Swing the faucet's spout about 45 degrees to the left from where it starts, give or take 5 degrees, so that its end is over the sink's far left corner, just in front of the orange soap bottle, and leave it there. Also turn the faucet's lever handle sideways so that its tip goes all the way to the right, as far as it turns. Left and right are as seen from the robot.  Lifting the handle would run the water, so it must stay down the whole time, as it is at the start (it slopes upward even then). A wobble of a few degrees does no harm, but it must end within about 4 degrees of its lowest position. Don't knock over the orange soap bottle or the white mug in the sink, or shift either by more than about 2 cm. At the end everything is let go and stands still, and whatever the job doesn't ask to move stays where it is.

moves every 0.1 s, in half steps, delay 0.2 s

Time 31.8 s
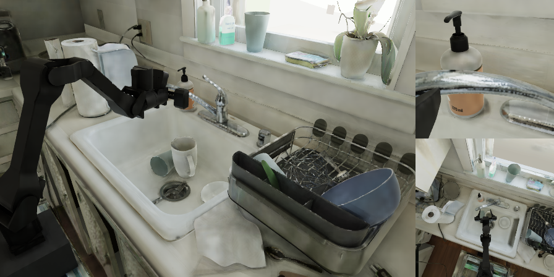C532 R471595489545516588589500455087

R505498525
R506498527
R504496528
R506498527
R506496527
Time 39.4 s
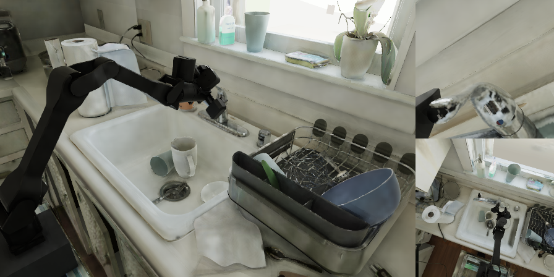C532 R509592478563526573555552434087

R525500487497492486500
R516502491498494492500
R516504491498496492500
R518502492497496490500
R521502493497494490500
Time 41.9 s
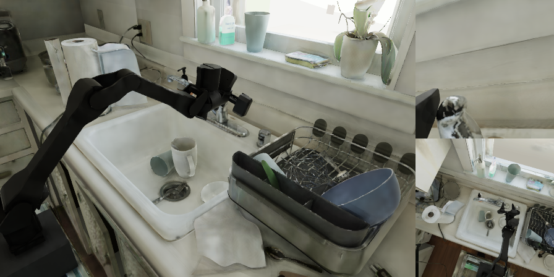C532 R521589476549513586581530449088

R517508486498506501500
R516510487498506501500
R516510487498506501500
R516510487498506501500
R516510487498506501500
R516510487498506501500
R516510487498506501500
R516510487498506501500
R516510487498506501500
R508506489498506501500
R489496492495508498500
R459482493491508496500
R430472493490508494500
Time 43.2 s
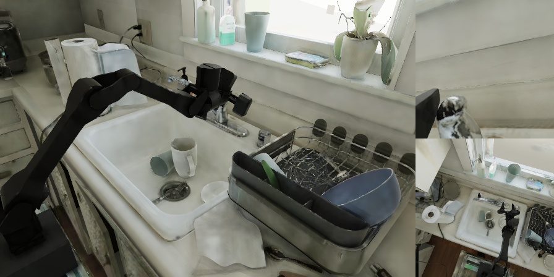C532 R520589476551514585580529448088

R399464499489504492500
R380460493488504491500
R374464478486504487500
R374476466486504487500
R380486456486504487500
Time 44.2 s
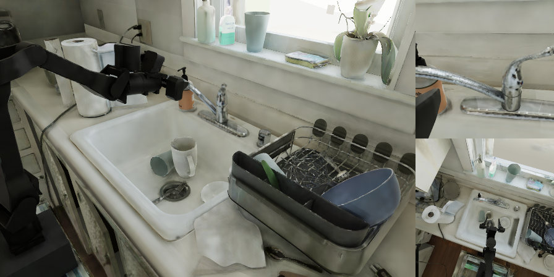C532 R473577463561521576578502437087

R498502496
hold
hold
hold
hold
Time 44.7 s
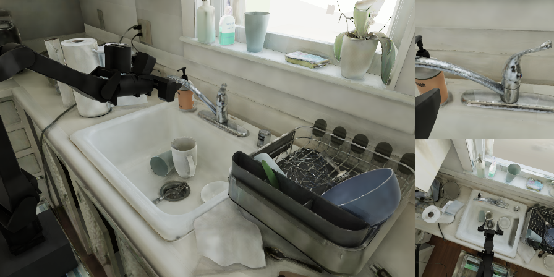C532 R470577460562522576577500437087

hold
hold
hold
hold
hold
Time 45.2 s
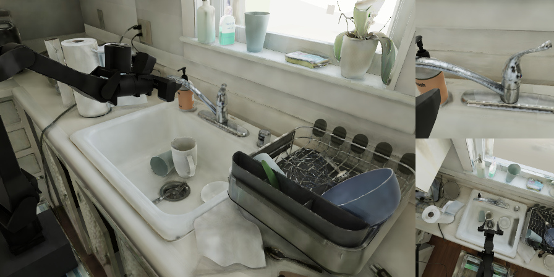C532 R470577460562522576578500437087

hold
hold
hold
hold
hold
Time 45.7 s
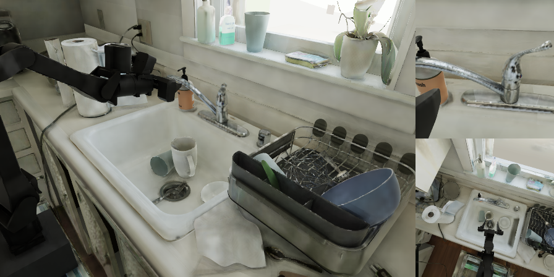C532 R470577460562522576578500437087

done
